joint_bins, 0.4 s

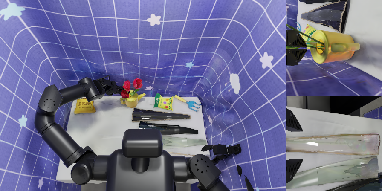R joints -95 -144 116 -129 -10 -16 80, 112 -393 101, 1 48 -88, 100 -2 0, 62. L joints 55 137 40 -100 -98 -10 26, 532 95 174, 21 -68 -70, 97 22 7, 3. Camera -101 -5 1235, 50 -1 -87, 0 -100 1

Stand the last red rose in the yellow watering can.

128 128 128 128 128 128 128 147 128 128 128 128 128 128 128 41
